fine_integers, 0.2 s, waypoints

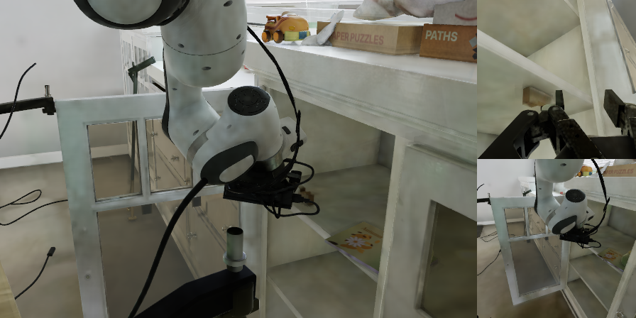R 681 64 65, 52 40 -76, -60 80 1, 47. Camera 78 -636 470, 55 76 -33, 81 -58 0
68122,6416,6459,-7691,23331,2990,4680

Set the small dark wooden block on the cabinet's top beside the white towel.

72643,5324,5805,-7862,22607,3168,4766
